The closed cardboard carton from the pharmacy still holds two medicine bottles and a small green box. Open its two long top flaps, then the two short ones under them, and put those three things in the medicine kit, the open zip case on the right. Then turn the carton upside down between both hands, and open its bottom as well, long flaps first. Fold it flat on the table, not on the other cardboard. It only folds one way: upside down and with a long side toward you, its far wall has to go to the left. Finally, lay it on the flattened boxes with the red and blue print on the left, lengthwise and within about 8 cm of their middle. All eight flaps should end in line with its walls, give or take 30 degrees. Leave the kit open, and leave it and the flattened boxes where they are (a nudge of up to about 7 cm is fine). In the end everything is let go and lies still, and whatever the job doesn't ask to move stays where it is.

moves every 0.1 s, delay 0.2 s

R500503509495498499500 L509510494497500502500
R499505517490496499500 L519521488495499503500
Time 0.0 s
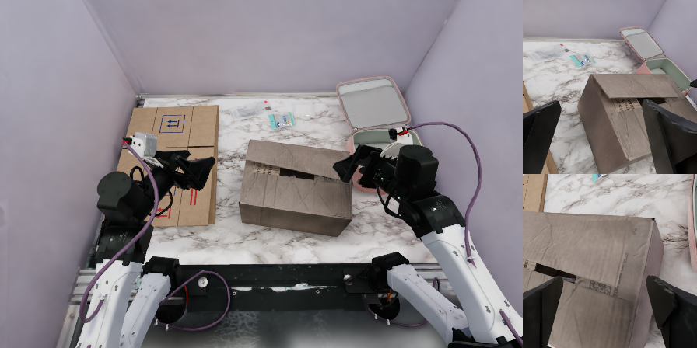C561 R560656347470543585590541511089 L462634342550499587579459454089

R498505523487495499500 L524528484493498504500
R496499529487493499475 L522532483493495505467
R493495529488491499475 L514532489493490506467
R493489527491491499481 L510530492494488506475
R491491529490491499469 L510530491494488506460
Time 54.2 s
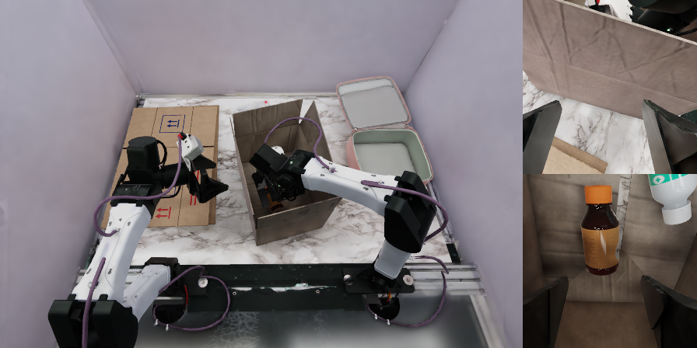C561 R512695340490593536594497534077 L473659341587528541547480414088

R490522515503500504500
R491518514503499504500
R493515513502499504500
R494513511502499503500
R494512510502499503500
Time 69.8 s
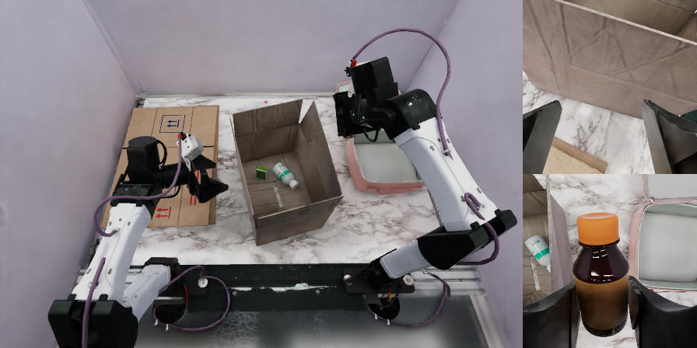C561 R557639369500570571599488512045 L473659341587528541547480414088

R520501492502494504490
R524508491500495504490
R520503490501495503490
R517502492501495503490
R516503493502494504490
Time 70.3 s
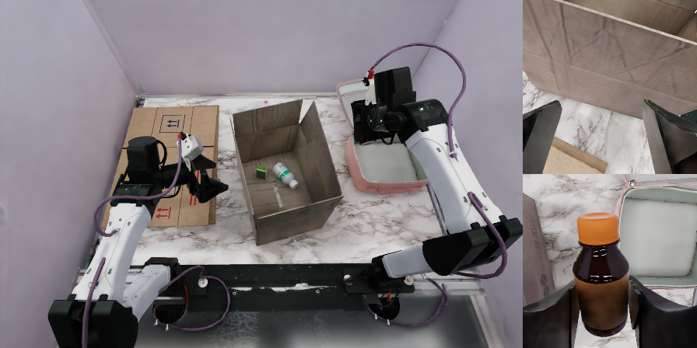C561 R573650370503575566599488509045 L473659341587528541547480414088

R520509493501495504490
R517505492501495503490
R514504494501495503490
R512505496501494504490
R517513496499495504490
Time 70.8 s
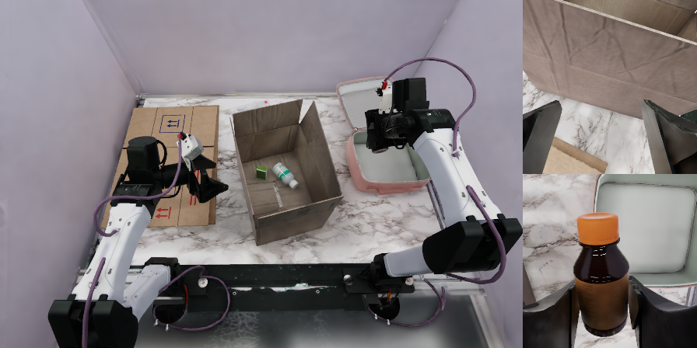C561 R584660370505579562599489507045 L473659341587528541547480414088

R513510495499495503490
R512514497498495503490
R510517499497494504490
R514523499496495505490
R511518498496495504490
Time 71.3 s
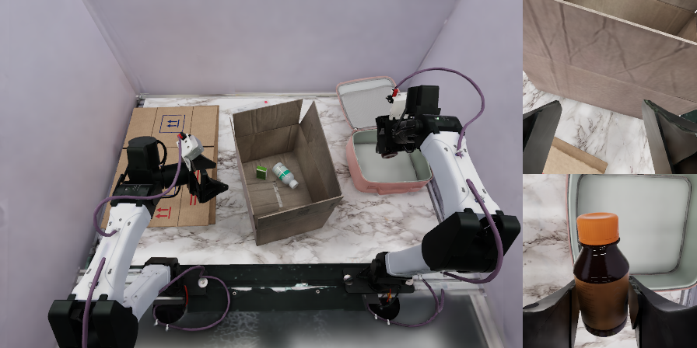C561 R594667371504581559599490507045 L473659341587528541547480414088

R511518498496495504490
R510518499497495505490
R513523500496495505490
R510519498496496505490
R509519498495495505490
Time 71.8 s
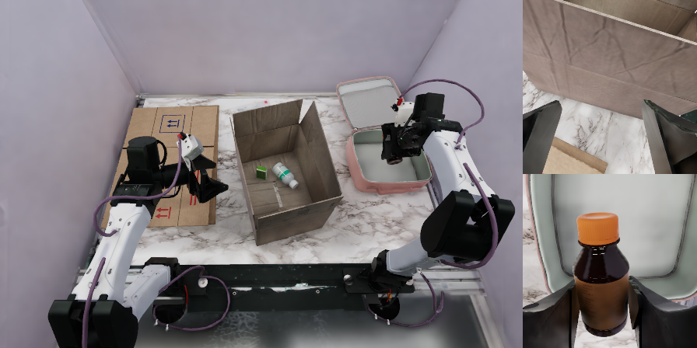C561 R603679372503585552600492506045 L473659341587528541547480414088

R508519499496495506490
R512523500495496506490
R508518499496496506490
R504520498496496505490
R499519499498495505490
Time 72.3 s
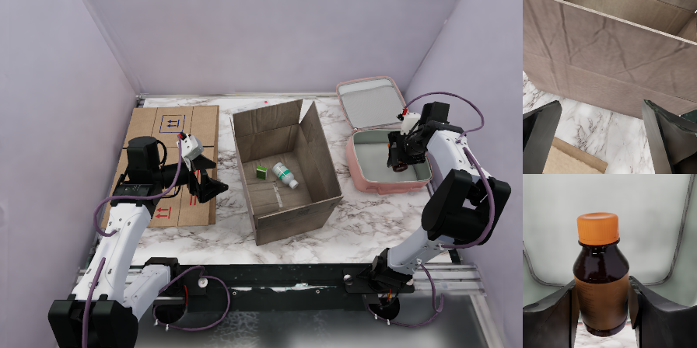C561 R613692372502590544600495505045 L473659341587528541547480414088

R499521500498496505490
R496517499498496506490
R494514498500496505490
R490509499502496505490
R487507500502496504490
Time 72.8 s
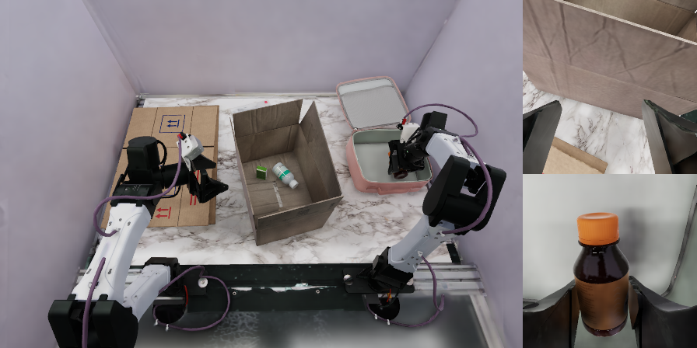C561 R618704372501592539600497505045 L473659341587528541547480414088

R487505500502496505490
R487503501502496505490
R487502500501496505490
R487501500501496505490
R487501499501496505490
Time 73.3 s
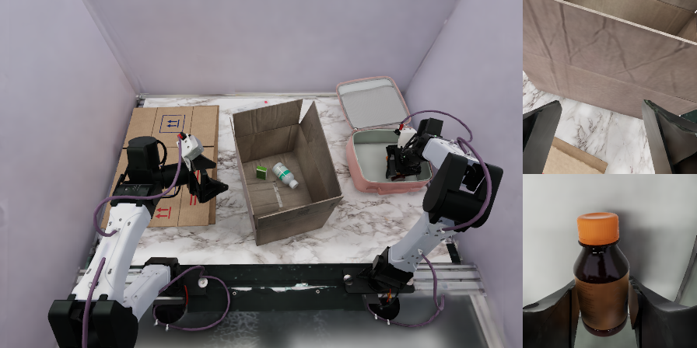C561 R618710372501592539600497505045 L473659341587528541547480414088

R487504499501497504490
R487505498500497504490
R487504497500497504520
R488504497499497504520
R488504496499497504520
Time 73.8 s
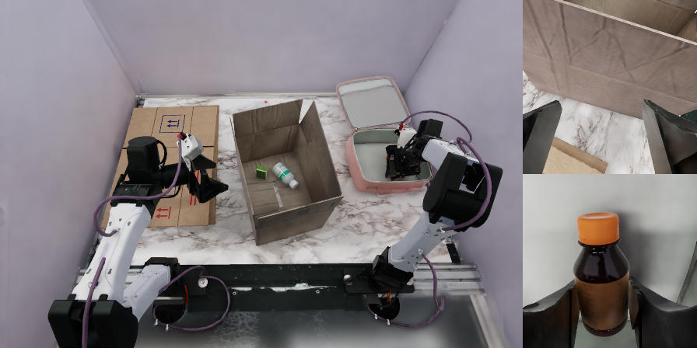C561 R618710372501591541600497505045 L473659341587528541547480414088

R485505493497497505500
R483506492497497506500
R483506492496497506500
R483506492496496506500
R483506492496496506500
R483506492496497506500
R483506492496497506500
R483506492496497506500
R483506492496496506500
R483506492496496506500
R483506492496496506500
R483506492496497506500
R483506492496497506500
R483506492496497506500
R483506492496496506500
R483506492496496506500
R483506492496497506500
R483482492496496506500
R482459492497496506500
R473439492498496506500
R465422494500495505500
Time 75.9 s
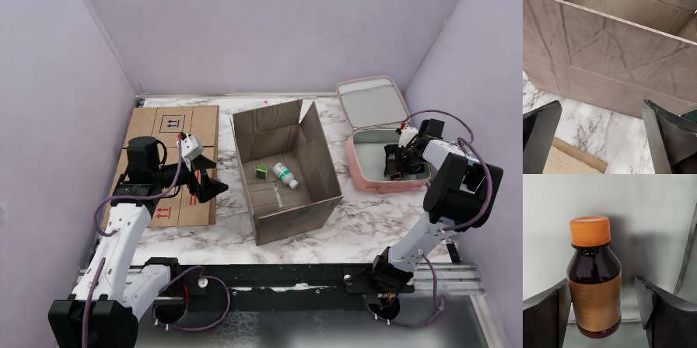C561 R620710373502591542600496505064 L473659341587528541547480414088

R465432493501495505500
R453431490502494505500
R446436486501495506500
R452449485500496506500
R448441486502496505500
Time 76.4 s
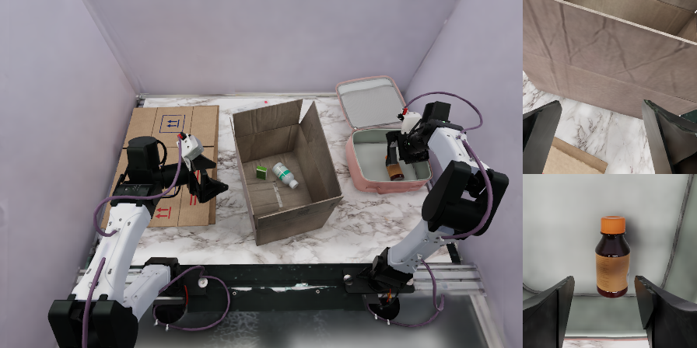C561 R613693375500590545599496509064 L473659341587528541547480414088

R448436485503496505500
R456446485502497505500
R449440484503495505500
R448438480502495505500
R456448480501496505500
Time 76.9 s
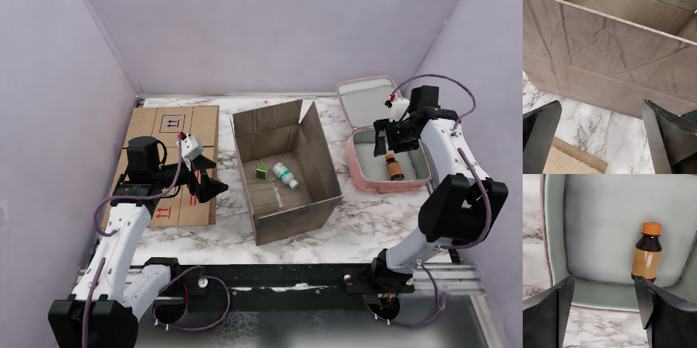C561 R598678376495587548599497516064 L473659341587528541547480414088

R450443479502494504500
R449442474502494504500
R440436473502492504500
R450447474502493504500
R452449472501493504500
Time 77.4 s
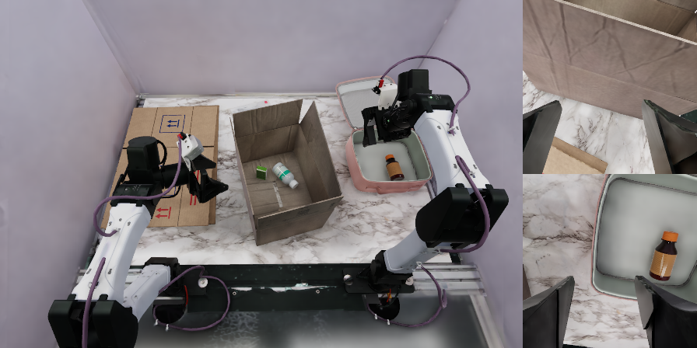C561 R583663377490585552597497524064 L473659341587528541547480414088

R453455469499492504500
R443447469500489503500
R437454471500486504496
R445468470497487503500
R455479470494488502500
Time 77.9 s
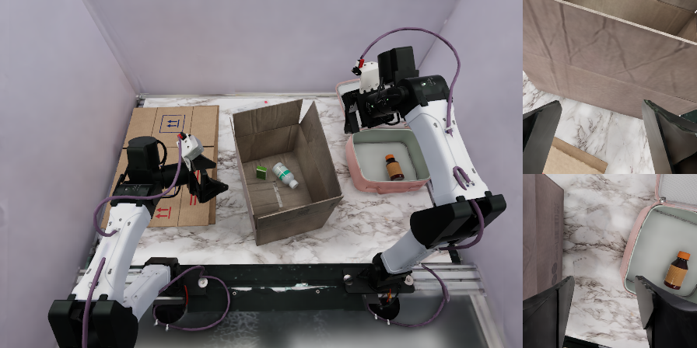C561 R563645375480579558593497537064 L473659341587528541547480414088

R470485472494492501500
R467487473496490502500
R464490472496488502500
R456489473497485503500
R464488476498487503500
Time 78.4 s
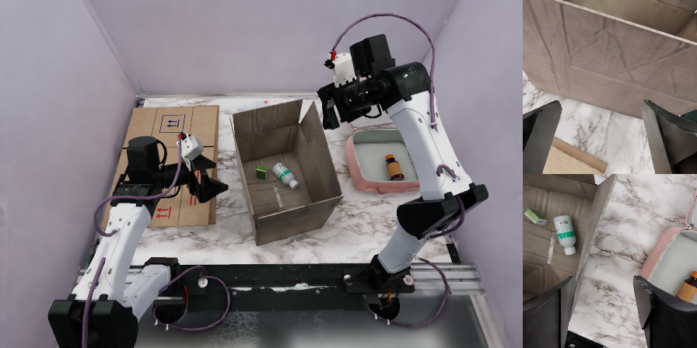C561 R546639373471579555587497549061 L473659341587528541547480414088

R465497477497487503500
R466504478497486503500
R458508480498483503500
R463508482498484503500
R465515484498485503500
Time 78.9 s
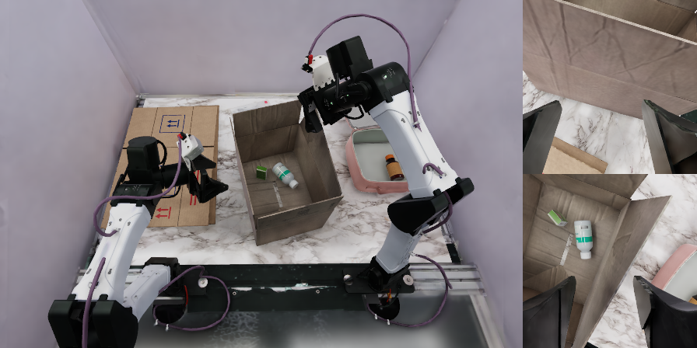C561 R534640372464578551580498560061 L473659341587528541547480414088

R467520486498485504500
R465525485498485504500
R469513484500486505500
R470511485501487505500
R471514486502487506500
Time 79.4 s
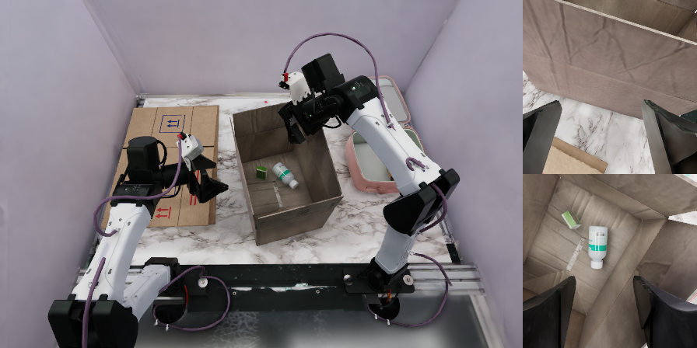C561 R523653372459580543572499570061 L473659341587528541547480414088

R469522485501486505500
R474514484500488505500
R474510485502488506500
R473513486502488506500
R474524484500488504500
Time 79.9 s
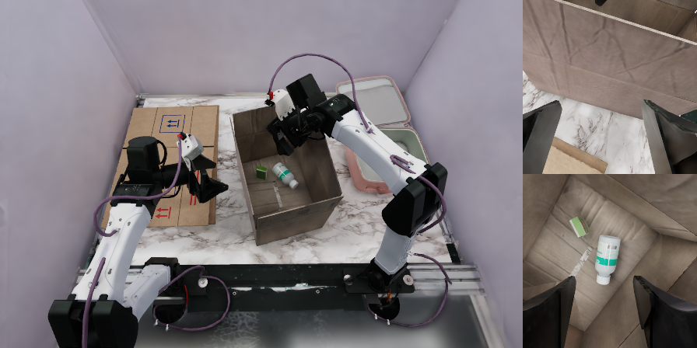C561 R515665371454580540565499576061 L473659341587528541547480414088

R476516483500489504500
R477512485500490504500
R480510486500490504500
R482511484499491504500
R483511483498491503500
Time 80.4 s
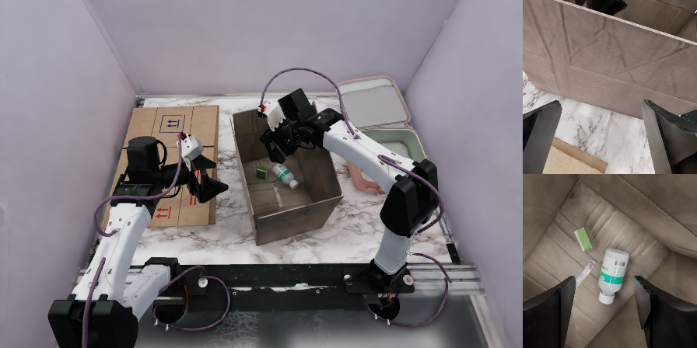C561 R510675371451578539560498580061 L473659341587528541547480414088

R484507483498492503500
R485503483498492503500
R487501483498492503500
R488502482497492502500
R488502482497492502500
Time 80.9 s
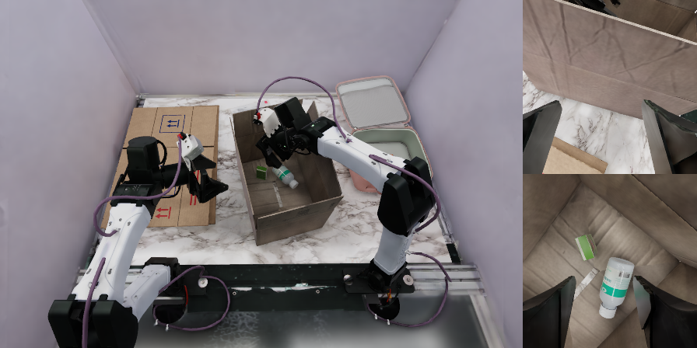C561 R507681371449577538558498582061 L473659341587528541547480414088

R488503481496492502500
R489502481496493502500
R490498481496493502500
R491496481497494502500
R491494481497494502500
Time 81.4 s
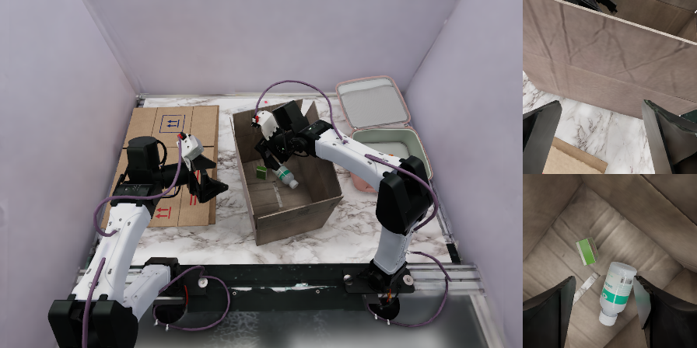C561 R506684372448577537556498583061 L473659341587528541547480414088

R492494481496494502500
R492493481496494502500
R494493483497495501500
R497493487497496501500
R501493491
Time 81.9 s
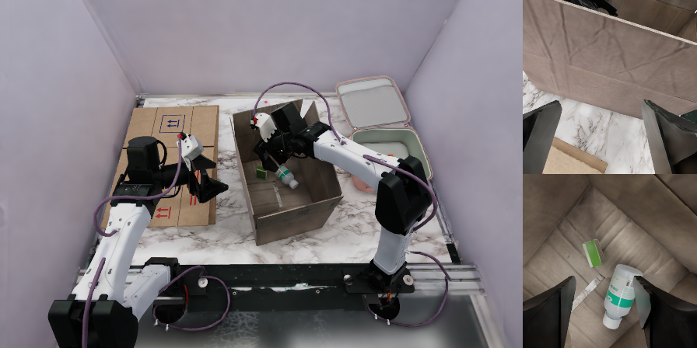C561 R504685370446577535554499584061 L473659341587528541547480414088

R503492496
R502490500
R502490502
R501491503
R500494504
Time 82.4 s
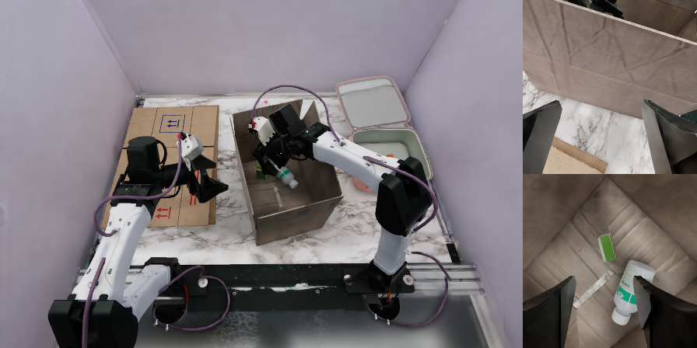C561 R503685366445578530551503586061 L473659341587528541547480414088

R500497504
R500499504
R500499504
R499499503
R499499503
R499499503
R499499503
R499499502
R499500502
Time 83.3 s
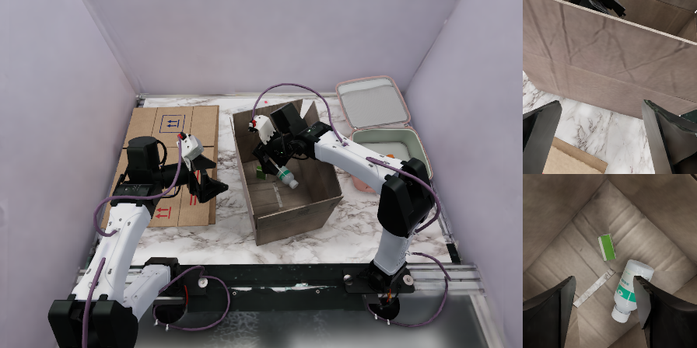C561 R503683366445577531551502586061 L473659341587528541547480414088

hold
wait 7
R497516504500502499500
R493530507500504499500
R491542509500505499500
R492553508498506498500
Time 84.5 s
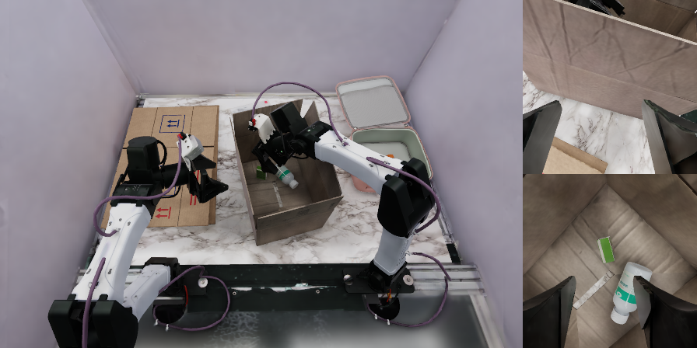C561 R503682367444576533551501586061 L473659341587528541547480414088

R494555503496506497500
R494547500496506498500
R494538498497505499500
R495533496497504499500
R497532495496504498500
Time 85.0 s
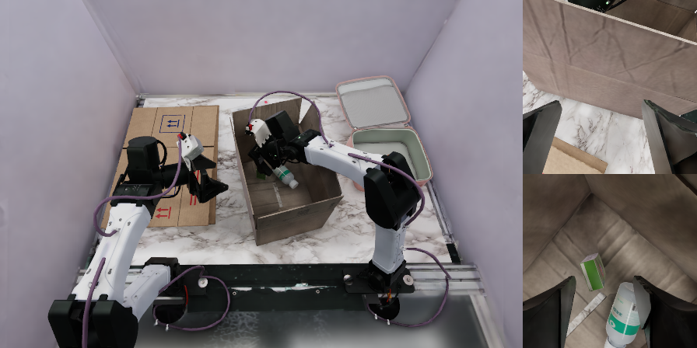C561 R500694372445575537555499584061 L473659341587528541547480414088

R499532494495503498500
R500532492495503497500
R501532491494503497500
R502533489494502497500
R502534488494502496500
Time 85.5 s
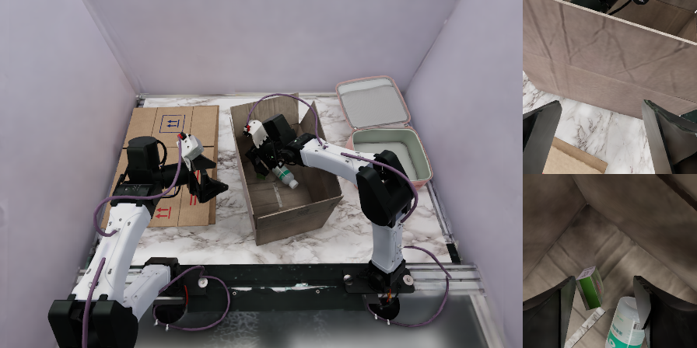C561 R497697375444573539557499582061 L473659341587528541547480414088

R503532487493502496500
R504530486493502496460
R505528486493502496460
R505527486493502496460
R505527486493502496477
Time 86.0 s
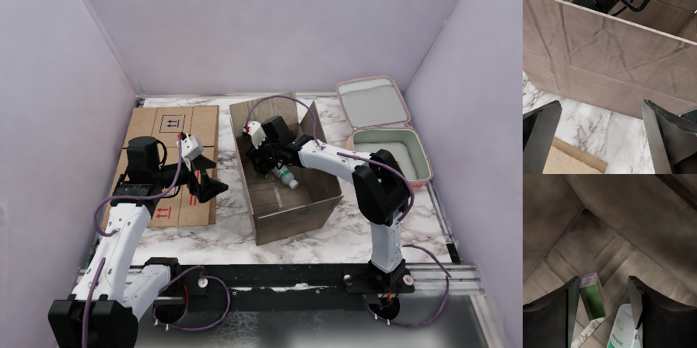C561 R496699376444573540557498582036 L473659341587528541547480414088

R506527486493501496481
R506526486493501495486
R507526486494501495486
R507526486494501495486
R507526486494501495490
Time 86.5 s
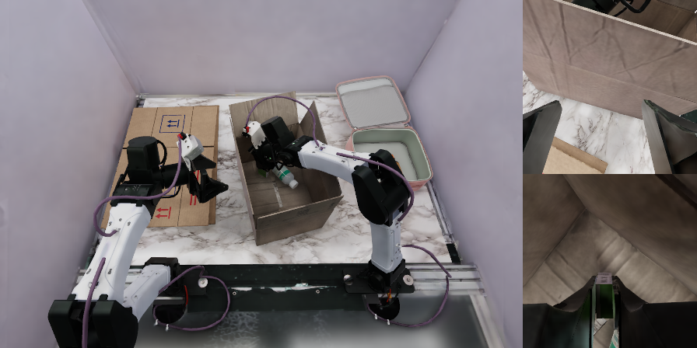C561 R496699375444572540558499582014 L473659341587528541547480414088

R508526487493500494490
R508526486494500494490
R508526487494500494490
R508526486494500494490
R508526487494500493490
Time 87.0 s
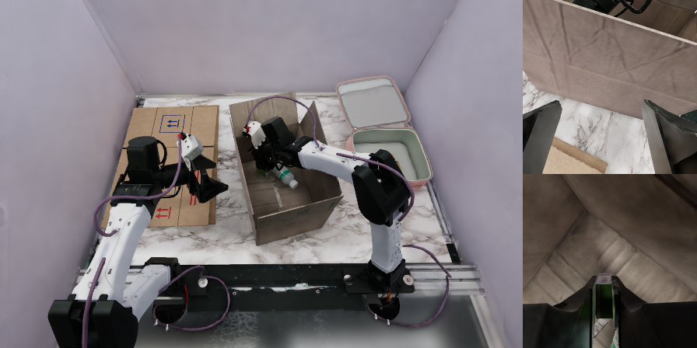C561 R496699375443572541558500581014 L473659341587528541547480414088

R508525487493500493490
R509525487493500493490
R509525487493500493490
R509526487493500493490
R509525487493500493490
R509525487493500493490
R509526487493499493490
R500500500500500500490
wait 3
R500501500500500500537
R500501500500500500537
R500501499500500500533
hold
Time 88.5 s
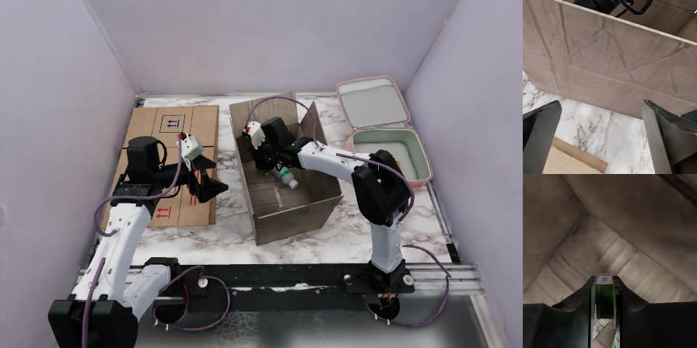C561 R495700375443572541559500581032 L473659341587528541547480414088

R500498500
R500497501
R500497501
R502500497500499500500
R504503494499499500500
R506505492499498499500
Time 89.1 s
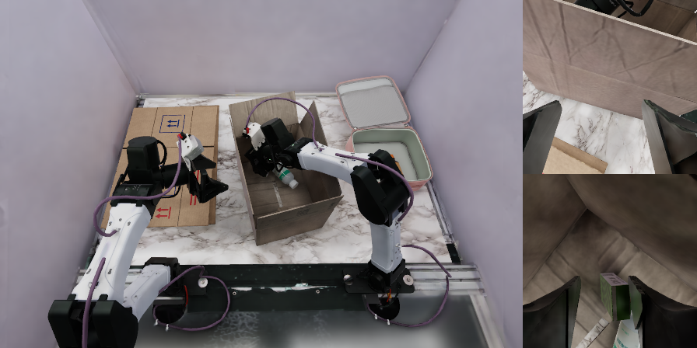C561 R495701375444572541559500581050 L473659341587528541547480414088

R505503493
R505500494
R506500492498498500500
R508502490498498499500
R509503488497497498500
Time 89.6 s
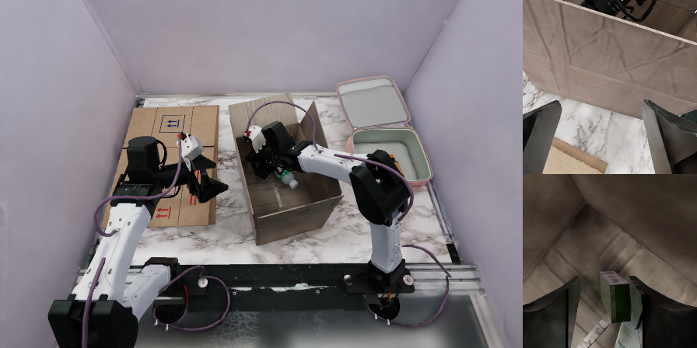C561 R496703374444572541558500581050 L473659341587528541547480414088

R510503487496497498500
R509502489496497498500
R508501489496498498500
R508501490496498498500
R508501490496498498500
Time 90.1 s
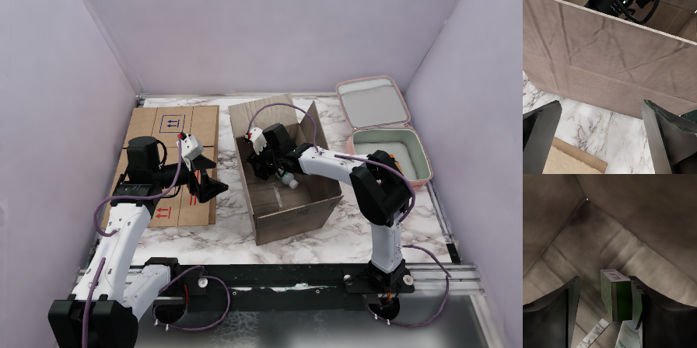C561 R497704373443571541558499581050 L473659341587528541547480414088

R508501490496498498500
R508501490496498498500
R507500491496498498500
R505500493497498499500
R503499496
R500497500
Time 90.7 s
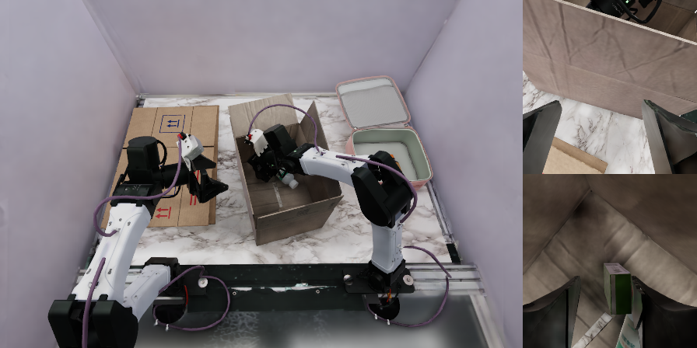C561 R498705371444573538557501582050 L473659341587528541547480414088

R497492506503500502500
R496490509505500503500
R495490510505501503500
R495490510505501503500
R495488512505501503479
R496488514506502504479
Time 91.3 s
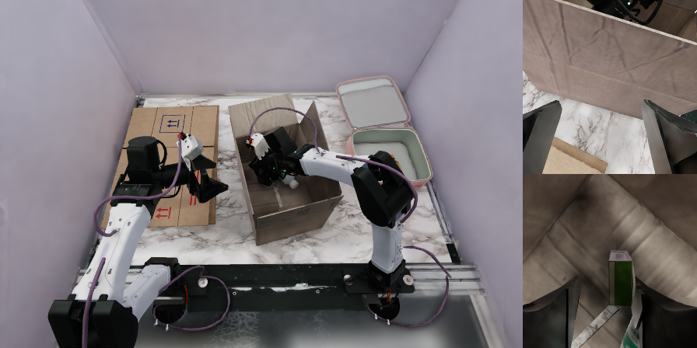C561 R499707368445576534556503583050 L473659341587528541547480414088

R496487515506502504484
R495487515507503504500
R495487515507503504500
R496489512506502503471
R496490511505502503471
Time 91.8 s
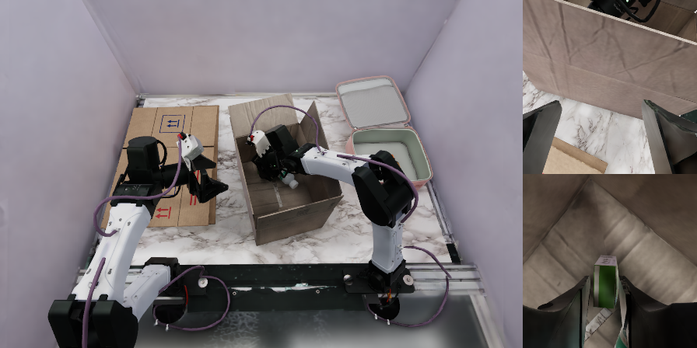C561 R499706371444574537556502583029 L473659341587528541547480414088

R497491509504502502482
R497491509504502502488
R497491509504502502488
R497491509504502502488
R497492508504502502490
R498493507503502502490
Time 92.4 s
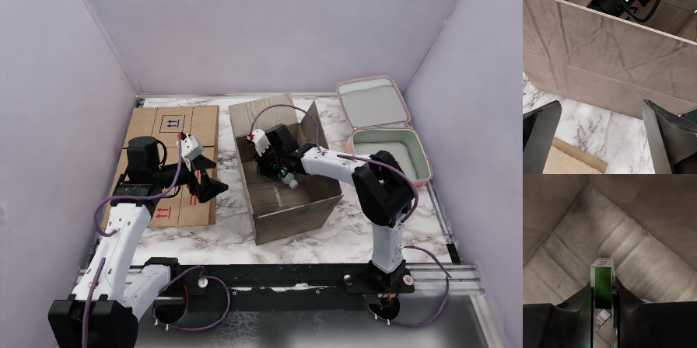C561 R499705372443573538557501582012 L473659341587528541547480414088

R498494504
R499496501
R499499499
R499500498
R499501498
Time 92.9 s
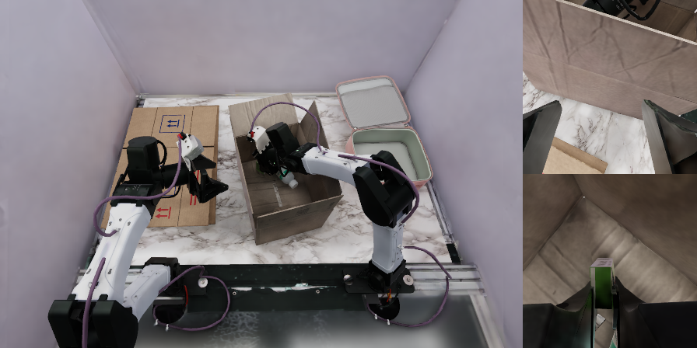C561 R498703374442570542558499581012 L473659341587528541547480414088

R499501498
R499501498
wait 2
R507479493
R514458487
R521439487
R524428490502501500490
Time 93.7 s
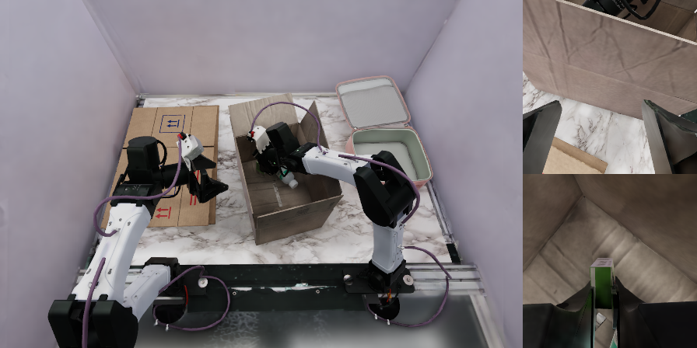C561 R499701373443570542558499581012 L473659341587528541547480414088

R527431500502502499490
R530442505501502496490
R533451507499502494490
R535453507499502494490
R537452504498501495490
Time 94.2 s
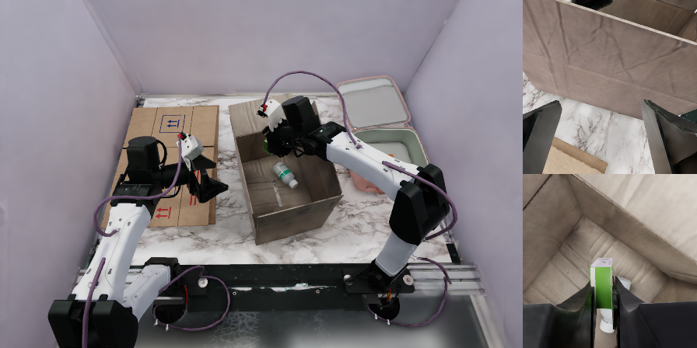C561 R506670375441563550562496578012 L473659341587528541547480414088

R537449502499500496490
R537447500498499497490
R537449497497497498490
R540454495496496498490
R541463496494496497490
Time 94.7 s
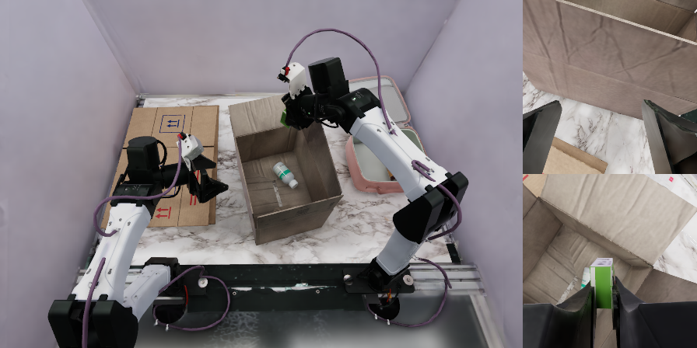C561 R519644381444560557567493573012 L473659341587528541547480414088

R540485498491496496490
R537505499488495494490
R536518498486495494490
R536529500487495494490
R536534501489495495490
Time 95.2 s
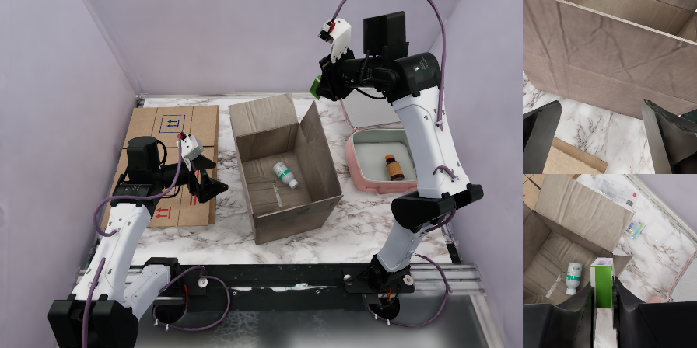C561 R537620383444554563570491570012 L473659341587528541547480414088

R537540502491495495490
R534542501493495496490
R531538501496495497490
R528534505500495498490
R516523507502494499490
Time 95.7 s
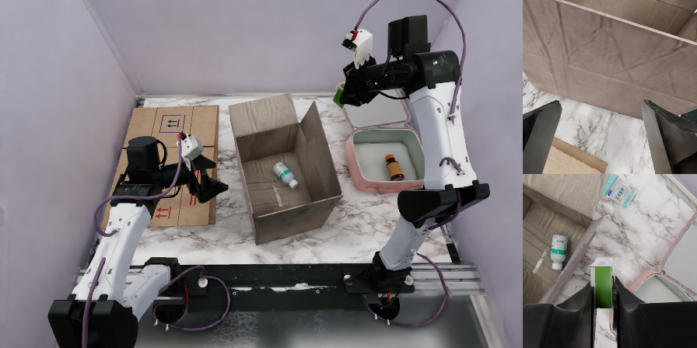C561 R554630384449564557572495569012 L473659341587528541547480414088

R516527510502495499490
R516531511502495499490
R521540510501496499490
R517532509501496499490
R517530510501496500490
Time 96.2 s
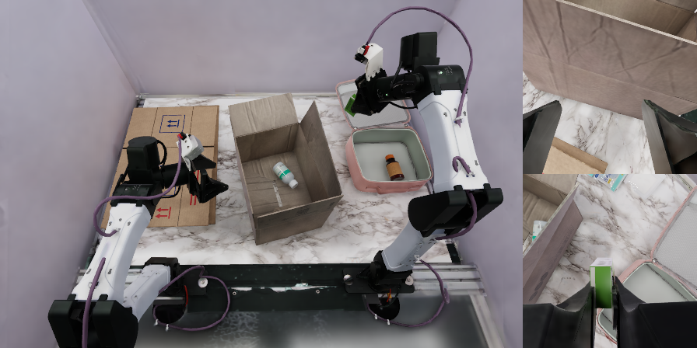C561 R564640385451566557573494568012 L473659341587528541547480414088

R516531510502496500490
R520539509500496500490
R516534507499496500490
R517533509500496500490
R516535510500496501490
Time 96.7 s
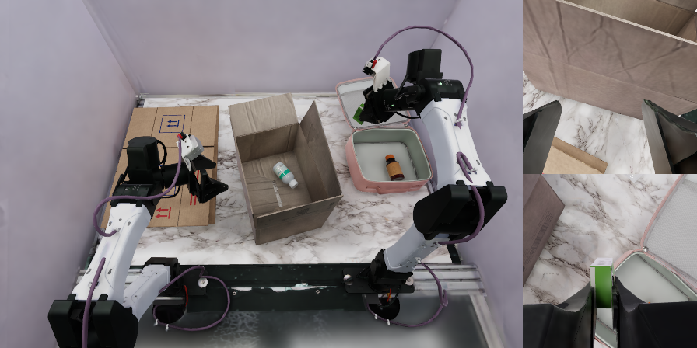C561 R574650387454567558575493566012 L473659341587528541547480414088

R520547509498496501490
R516541507497496501490
R517542509497496502490
R516545510497496502490
R520556510495496503490
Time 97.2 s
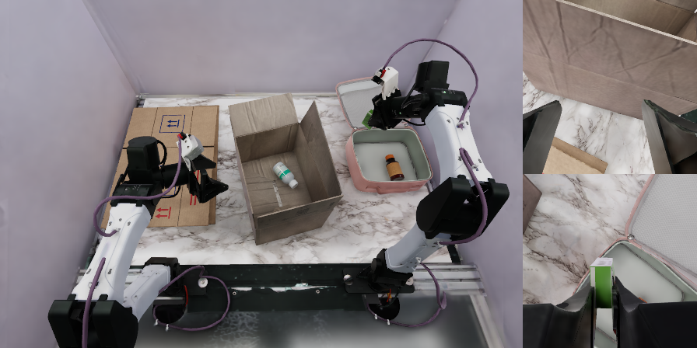C561 R583658389457567560576492564012 L473659341587528541547480414088

R515552507494496503490
R517551508494496503490
R517550508495496503490
R521554508495497504490
R515550504494497504490
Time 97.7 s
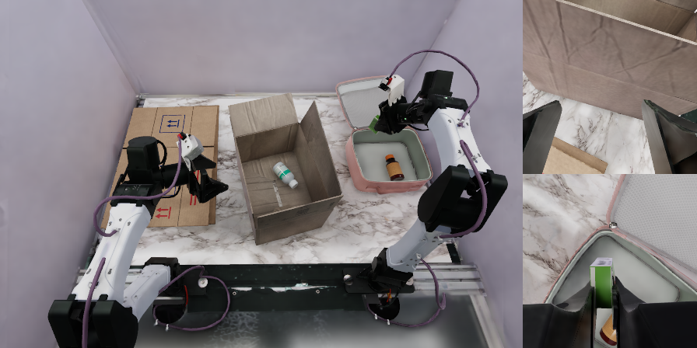C561 R592668393458567561578492563012 L473659341587528541547480414088

R515552503493497504490
R514551504494496504490
R518556505494496505490
R513550503494496505490
R508551500495496504490
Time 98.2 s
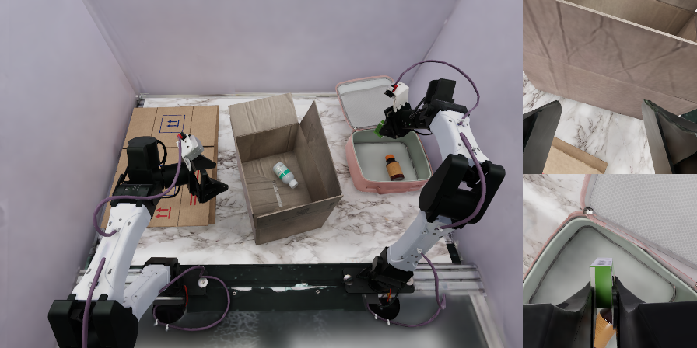C561 R601678396459569560579494561012 L473659341587528541547480414088

R499546499497495504490
R495547498498494504490
R494550497496495505490
R493544496496495505490
R493539495496495504490
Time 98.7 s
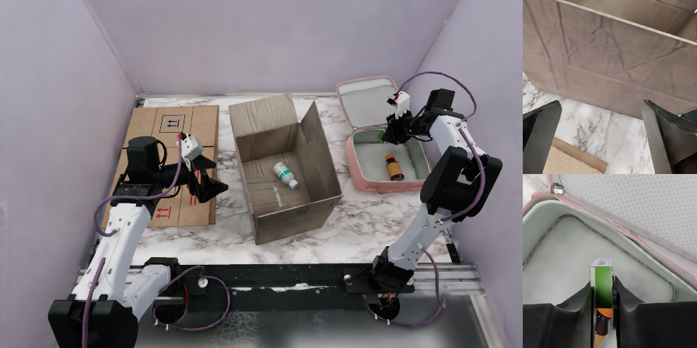C561 R607689397460570560580495560012 L473659341587528541547480414088

R492535494497495504490
R492536494496495504490
R491538492495496505490
R491538492495496505490
R491537491495496505490
